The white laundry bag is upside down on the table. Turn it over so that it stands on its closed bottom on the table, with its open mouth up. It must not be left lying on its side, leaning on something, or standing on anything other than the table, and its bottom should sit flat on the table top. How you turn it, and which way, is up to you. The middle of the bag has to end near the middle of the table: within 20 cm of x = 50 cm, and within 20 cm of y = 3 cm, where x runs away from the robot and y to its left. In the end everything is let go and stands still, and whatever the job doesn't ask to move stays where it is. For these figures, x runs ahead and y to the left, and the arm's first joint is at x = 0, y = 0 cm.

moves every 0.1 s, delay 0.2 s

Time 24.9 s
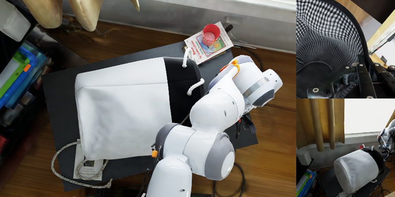C581 R546852268429539441514426435008e528747253

hold
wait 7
R500484499501499496492
R500468500501499492492
R498449500502499488492
R496435500503499484492
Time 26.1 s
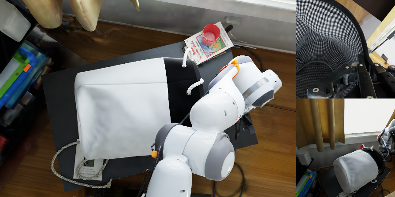C581 R545849268429539441512424436008e525742253

R490425500504500480492
R485421498505500478492
R478420497505501476492
R474422496506501475492
R470425496507501474492
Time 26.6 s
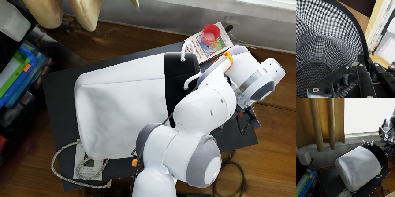C581 R543825270442555440496424435008e511720247

R468427497507501473492
R465432498507501473492
R464435499508502474492
R462445501509502474492
R461452502509502475492
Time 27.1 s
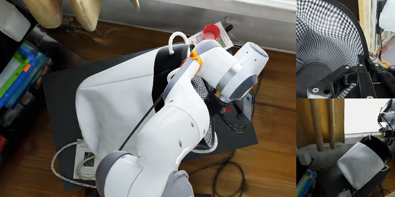C581 R532799270466573441472432432008e496693227

R458464504510502476492
R456473506510502477492
R454484508510502477492
R453490509510502478492
R453499511510502479492
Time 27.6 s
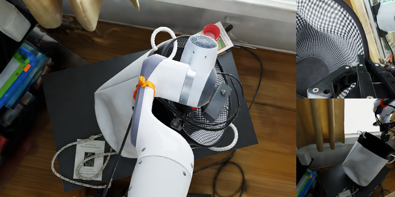C581 R517787269496583445451450429008e498679203

R455505513510501478492
R467505513508502483492
R472511514507502483492
R474516515507502483492
R475521517506502482492
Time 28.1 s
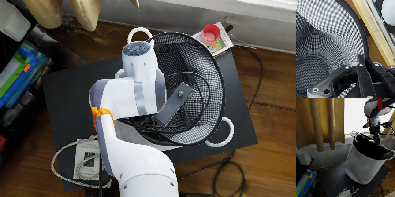C581 R501789268516585450443467425008e501677196

R475525518506501482492
R477526519505501482492
R480524520505501484492
R484520520505502487492
R491513520504503491492
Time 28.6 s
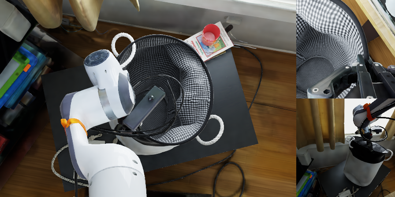C581 R488799268533582454438482423008e490679200

R494510520504503493492
R495509519503504495492
R494509518503504496492
R493509517503504496492
R494509517503503496492
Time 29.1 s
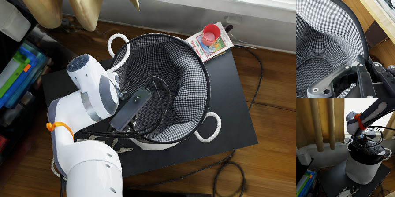C581 R486804269540580455437488423008e482681202

R494509516503503496492
R495509516503503496492
R495509516503503496492
R497507516502502497492
R498505515502502497492
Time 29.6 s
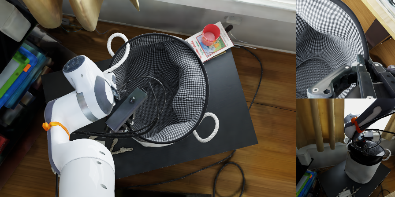C581 R484807269541580456437490423008e478683204

R499503515502502498492
R499501515502502498492
R499501514502503499492
R499500514502503499492
R500500514502502499492
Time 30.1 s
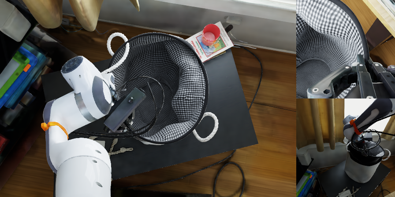C581 R483808270542579456436491423008e476684205

R501499511
R500499507
R500499503
hold
R499498498
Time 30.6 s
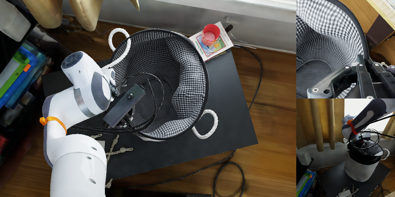C581 R483808274542579457434494425008e473686206

R500498497
R500499497
R499499497
R499499497
R499499497
R499499497
R499499497
R499499497
R499499497
R499499497
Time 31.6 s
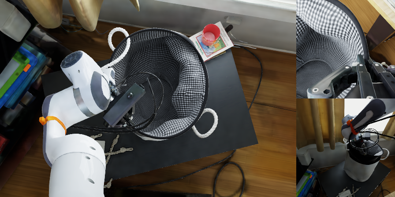C581 R483808274543579457435494424008e473686206

R500499497
R500500498
hold
hold
hold
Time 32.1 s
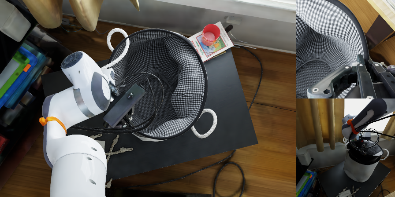C581 R483808273542580457435493424008e473685206

hold
R501500500500501499540
R501500500500501499540
R501500500500501499540
R501500500500501499540
R501500500500501499533
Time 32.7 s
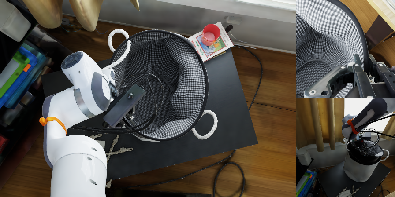C581 R483808273542580457435493424028e474685206

R501500500500501499524
R501500500500501499514
R501500500500500499505
hold
hold
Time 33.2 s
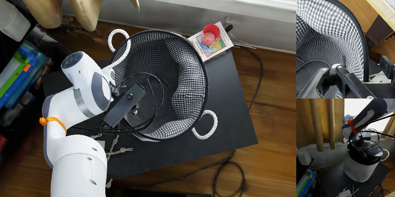C581 R483808273542580457435493424062e474685206

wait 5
R494488508500500499526
R488475514500500499526
R483456520500500500524
R481443523501499500513
R484433519
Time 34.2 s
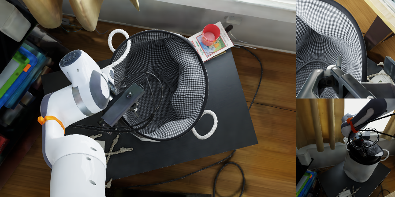C581 R481804275542579456434493425084e474685205

R489426514
R493445508
R497465504
R499485501
R501495500
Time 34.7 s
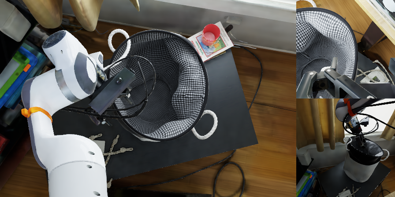C581 R477784280542579456435493425088e477683204

hold
hold
hold
hold
hold
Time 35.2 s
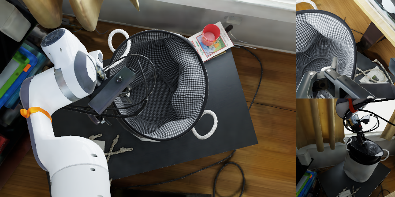C581 R477781280542580457435493424088e479682203

hold
hold
hold
hold
hold
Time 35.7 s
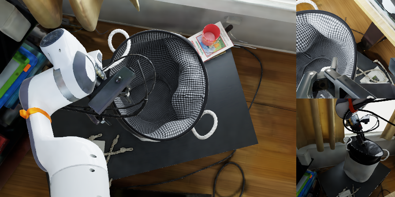C581 R477781280542580457435494424088e478682203

hold
hold
hold
hold
hold
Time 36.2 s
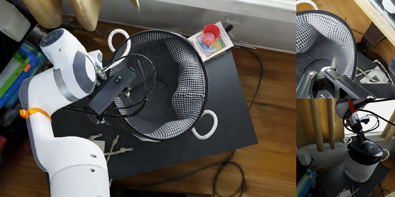C581 R477781280542580457435494424088e478682203

hold
hold
hold
hold
hold
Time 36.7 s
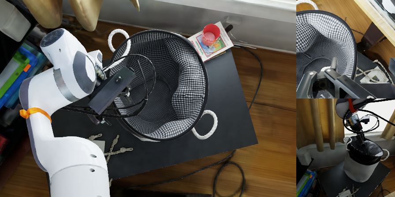C581 R477781280542580457435494424088e478682203

done
